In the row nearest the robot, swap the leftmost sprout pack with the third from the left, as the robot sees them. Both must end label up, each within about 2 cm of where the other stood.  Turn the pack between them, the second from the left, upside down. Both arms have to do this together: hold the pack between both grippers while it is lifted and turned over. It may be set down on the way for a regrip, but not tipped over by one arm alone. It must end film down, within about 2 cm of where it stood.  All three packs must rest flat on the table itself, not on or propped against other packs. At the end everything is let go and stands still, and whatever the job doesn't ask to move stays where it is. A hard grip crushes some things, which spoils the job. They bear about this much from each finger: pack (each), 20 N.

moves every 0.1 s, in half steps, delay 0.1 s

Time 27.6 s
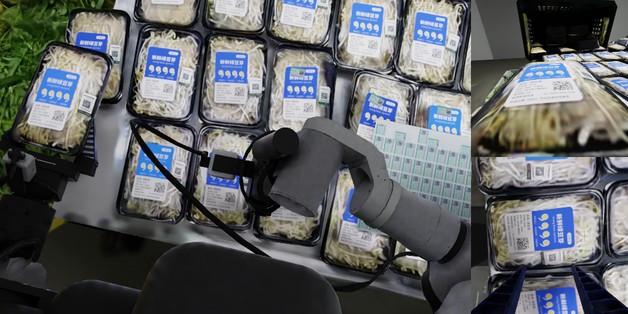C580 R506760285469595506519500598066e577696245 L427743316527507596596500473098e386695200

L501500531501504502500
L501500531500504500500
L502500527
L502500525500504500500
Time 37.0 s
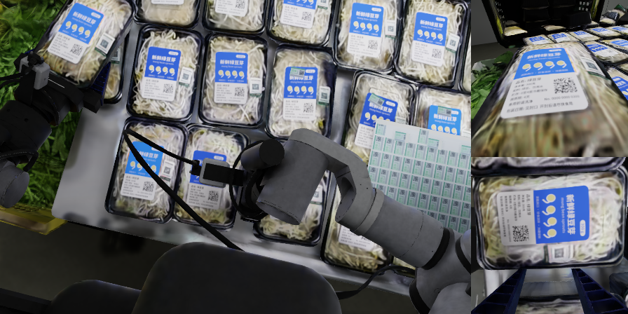C580 R501769282469595506519500598066e572700244 L431756346546526585588501452103e379694239

R454498502
R453498504
R450498508
R449498510
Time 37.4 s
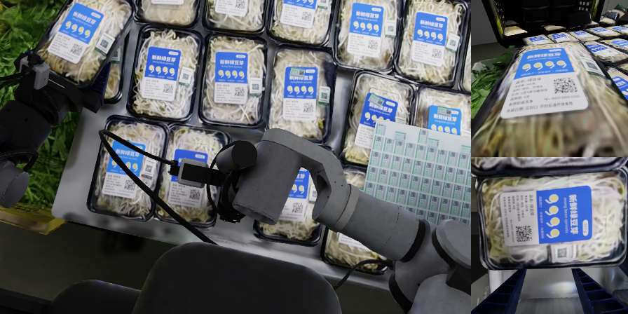C580 R491769283469595506519500598066e566701247 L431756346546526585588501452103e379694239

R467498508
R473500507
R471502507
R468498506
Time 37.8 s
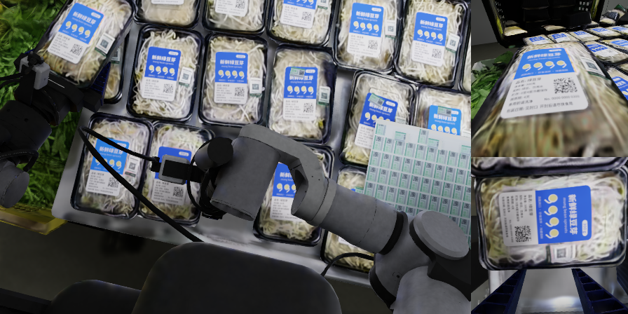C580 R484769284469595506519500598066e559702250 L431756346546526585588501452103e379694239

R475498508
R479498507
R481498506
R483498505e491484518
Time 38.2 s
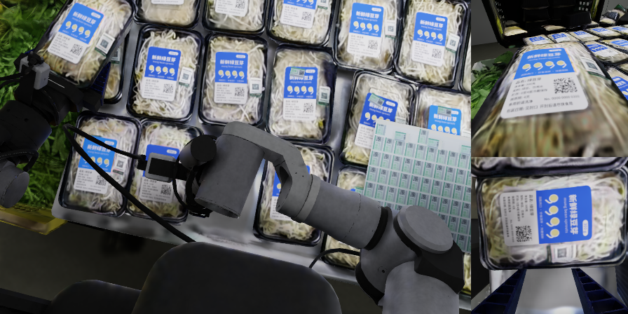C580 R480769285469595506519500598066e555701252 L431756346546526585588501452103e379694239

R489498504e497482518
R491500505
R491502505
R487500504
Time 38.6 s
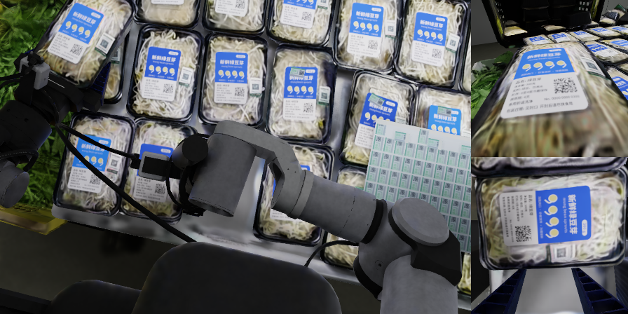C580 R478769285469595506519500598066e554699254 L431756346546526585588501452103e379694239

R489498504
R495498504e499488511
R497498503e501488510
R501498504
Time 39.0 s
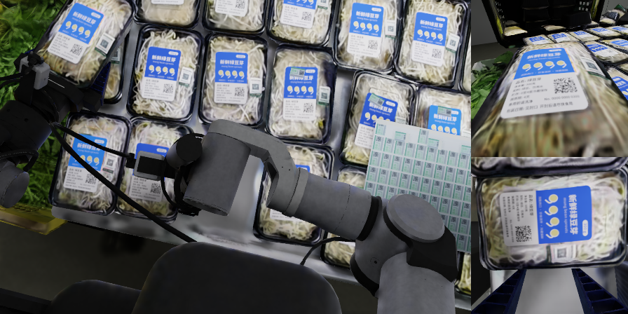C580 R476769286469595506519500598066e553698255 L431756346546526585588501452103e379694238

hold
hold
R506492500 L494498489
R512486498 L487496479
R515482500 L483496474
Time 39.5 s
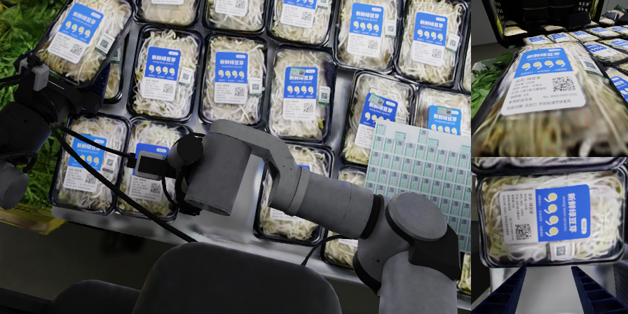C580 R477767285469595506519500598066e554698255 L430756344546526585588501452103e378693237

R515482500 L486496475
R513482500 L486496475
R512482498e518482509 L483496474
R516482497e525482507 L483496474
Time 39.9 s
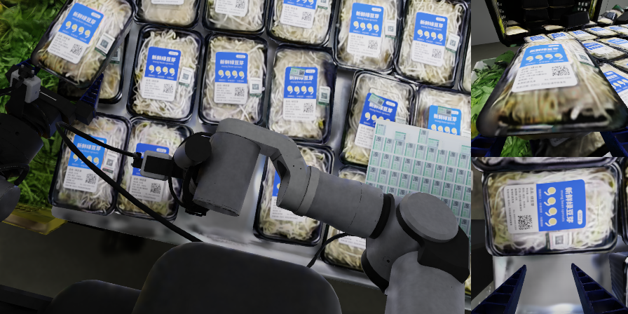C580 R480764285469595506519500598066e558696255 L427755339546526585588501452103e376690234

R522486497501498504500 L485498473
R523486495 L485496473
R522486495502500506500 L485496473
R519484494502500506500 L486496475
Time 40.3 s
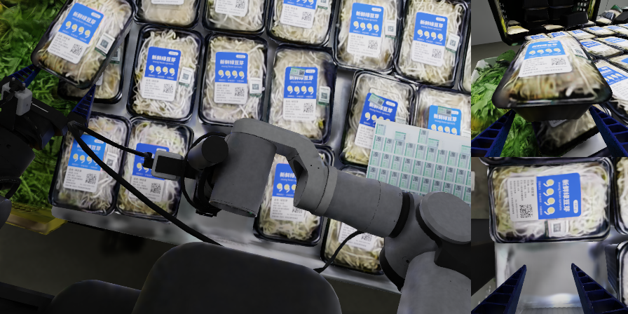C580 R484761285466594507518500598066e564694255 L424754334546526585588501452103e374687230

R522486495500500506500 L486496475
R522486495500500506500 L490496474
R526490496501502508500 L495498472
R525490494501500508500 L497498471
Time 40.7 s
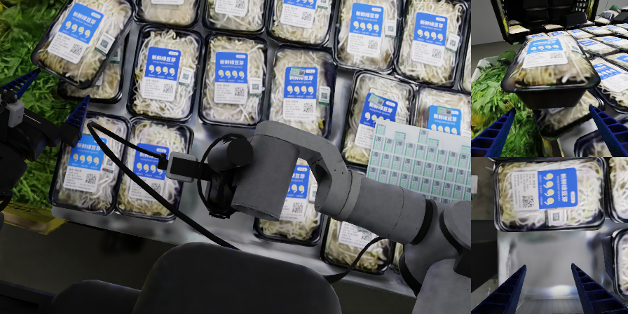C580 R489759284462592507518500598066e571694252 L422754329546526585588501452103e373685227

R527488493502500508500 L497496471499498498500
R523486495502500508500 L497496471
R525488492501500508500 L497498471
R522490495500500506500 L497498476
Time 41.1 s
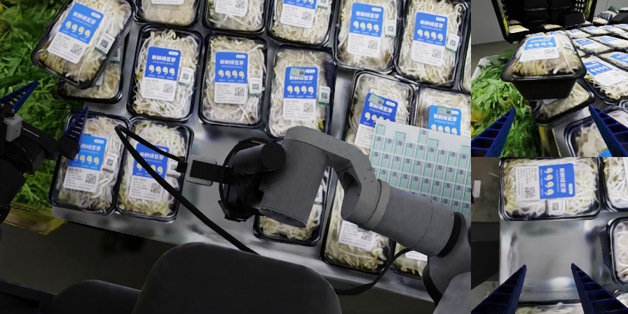C580 R495756283457590508518500598066e578693247 L422753323546525585588500453103e372683223

R522492495500502506500 L503498476
R522490495502500508500 L507498475500498500500
R525490494502500508500 L507498470e507502464
R523490495501500508500 L507498470
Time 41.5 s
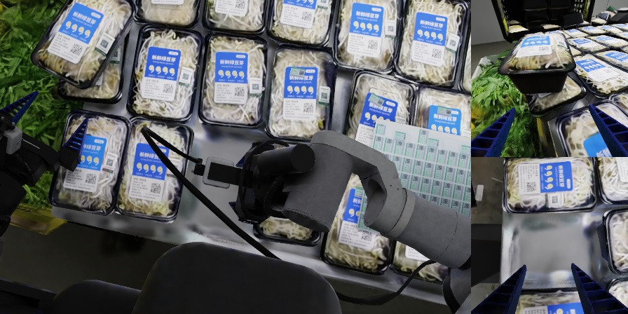C580 R499755282453588509518500598066e585692242 L423753318545525586588501453103e372683218

R523490495501500508500 L508498472500496500500
R526490496502502508500 L508498472
R526490496502502508500 L507498470
R515494495 L505498482
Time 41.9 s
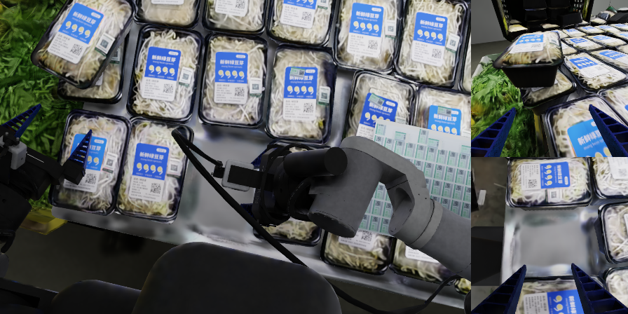C580 R504753281448585510518500598066e590690237 L424753312544525586589501455103e374683212

R506496498 L507498481
L507498477500498500500
L509498470
L510498472
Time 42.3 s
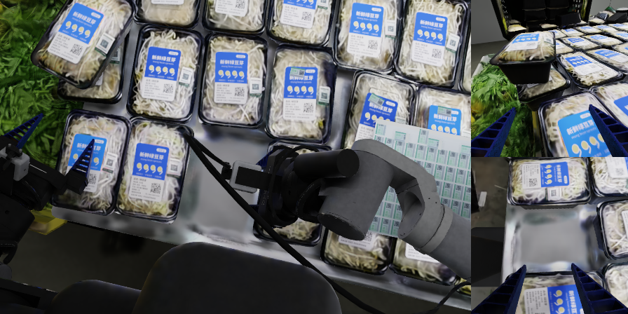C580 R505752280448585510519500598066e592690235 L426753307543526587590501455103e375682208

L510498472500498500500
L510498472
L510498472499496498500
L506498479
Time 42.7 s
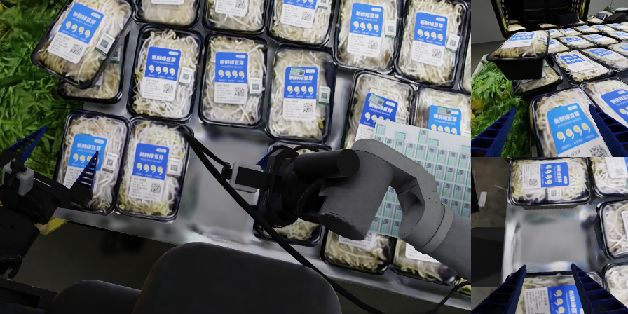C580 R505752280448585510519500598066e592689235 L428752302542525587590501457103e376682203

L507500477
L509498474
L512500471
L510498472500498500500
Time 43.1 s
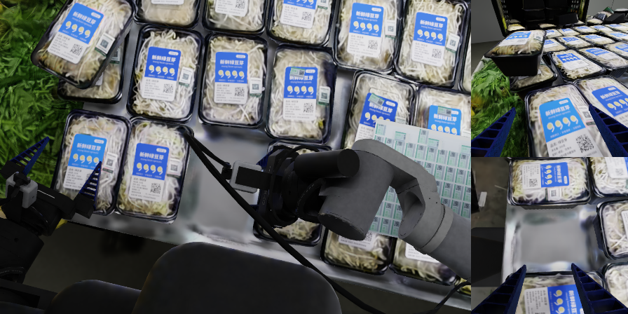C580 R505752280448585510519500598066e592689235 L429752297541525588590501457103e378681199

L509500470
L509500470500498500500
L510498472
L508498479499498498500
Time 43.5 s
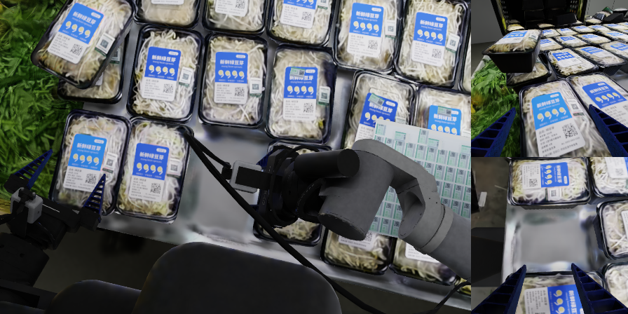C580 R505752280448585510519500598066e592689235 L431752292540525588591501459103e379680195

L508500479
L510500474500498500500
L512500471
L510500472500496500500
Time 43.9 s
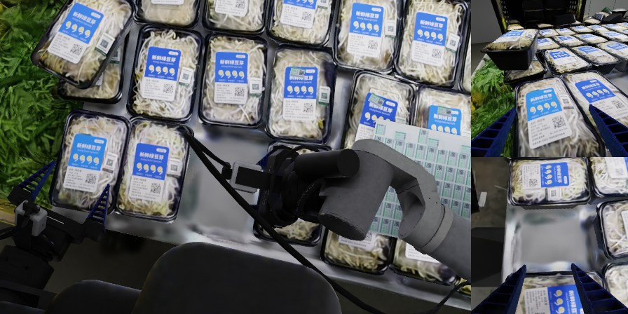C580 R505752280448585510519500598066e592689235 L433752287539525589592501460103e381680192

L510500472
L511500469
L510498472
L508500479499498498500
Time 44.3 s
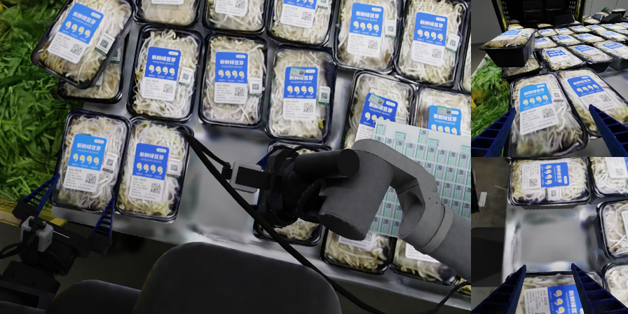C580 R505752280448585510519500598066e592689235 L435752281538525589592501461103e383679188

L508500479
L509502474498498501500
L510506472498496501500
L512502471
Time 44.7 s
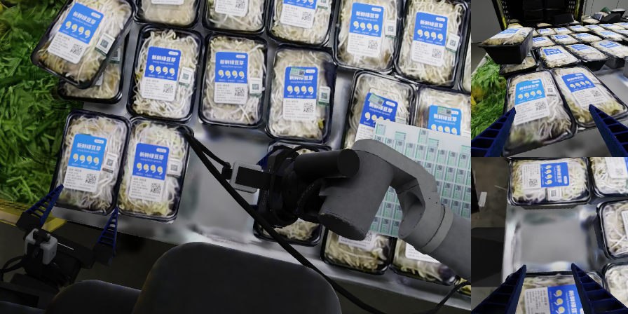C580 R505752280448585510519500598066e592689235 L437752277536524590593501463103e385678186

L512504471
L510506472498498501500
L510504472500496500500
L508502479
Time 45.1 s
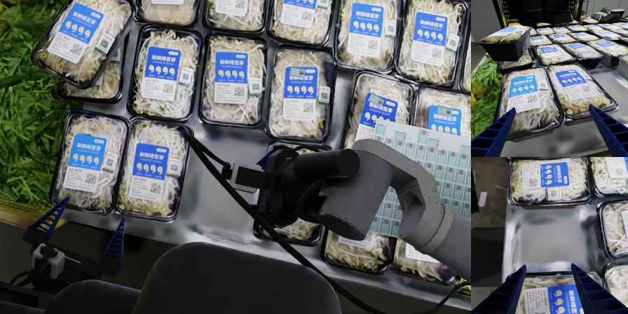C580 R505752280448585510519500598066e592689235 L440752271534524591593501465103e388678182

L508508481
L510510478498496501500
L513512475
L515512474500496500500
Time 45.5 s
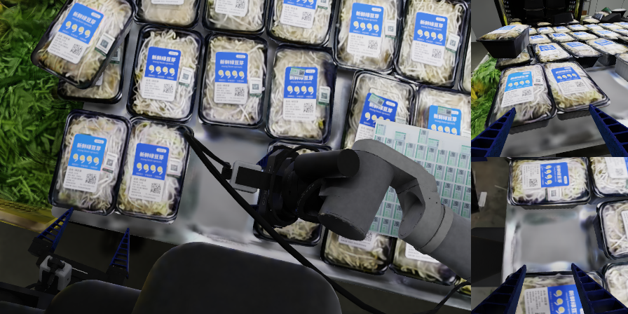C580 R505752280448585510519500598066e592689235 L442754267533525591594500466103e391679180

L515512474500496500500
L515512474
L513512475498496501500
L507508483
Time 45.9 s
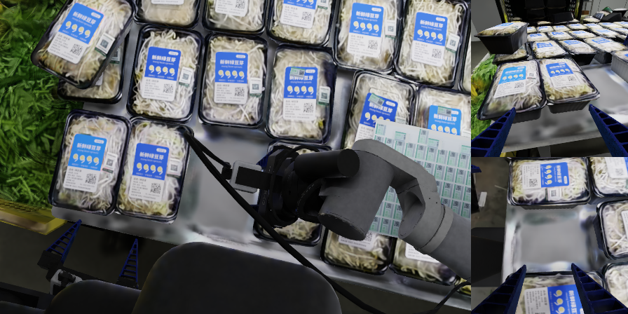C580 R505752280448585510519500598066e592689235 L445756263530524592595501469103e395680178

L508514491498496501500
L511520496500496500500
L516524497500496500500
L516526497500496500500
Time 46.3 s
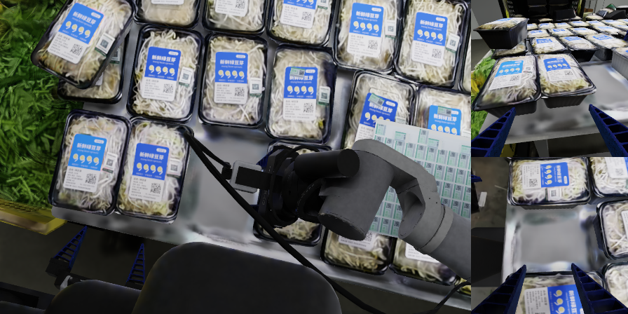C580 R505752280448585510519500598066e592689235 L447759261527525593596501471103e399683176

L516526497500494500500
L514524498
L514522498498496501500
L508514499
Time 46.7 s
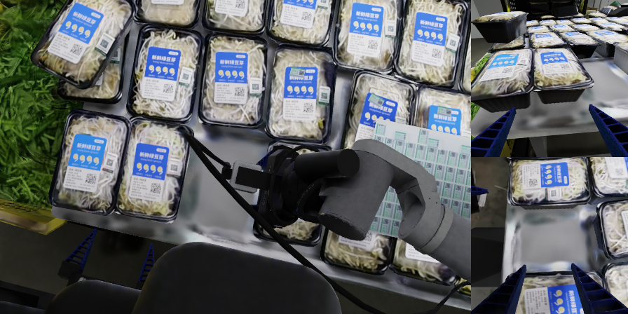C580 R505752280448585510519500598066e592689235 L450764261524525594597501475103e403688176

L508514499499496498500
L506516500
L509516501
L507514502498498501500
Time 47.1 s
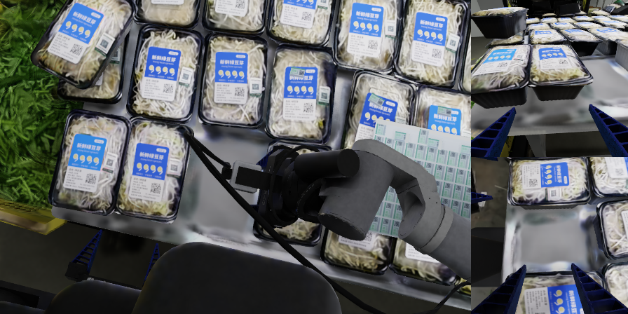C580 R505752280448585510519500598066e592689235 L452767261523525594597500476103e406691176

L507514502
L505514503500496500500
L505512503
L504510501
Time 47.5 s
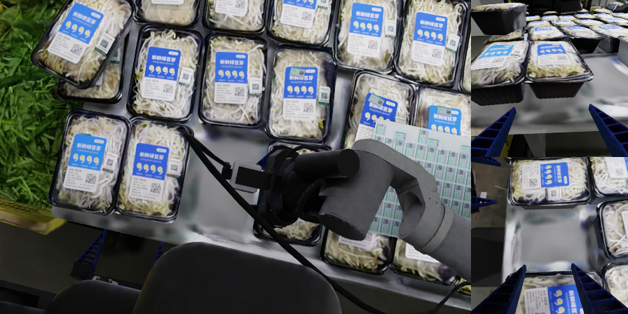C580 R505752280448585510519500598066e592689235 L453769262521525594598500479103e409693176

L504510501
L504508501500498500500
L504508501
L504508501
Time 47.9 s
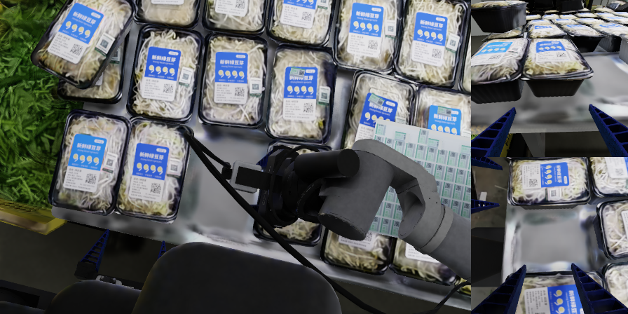C580 R505752280448585510519500598066e592689235 L454771262520525595598500480103e411694177

L504508501498498501500
L504508501
L503510501e499510509
L503510501e497512511
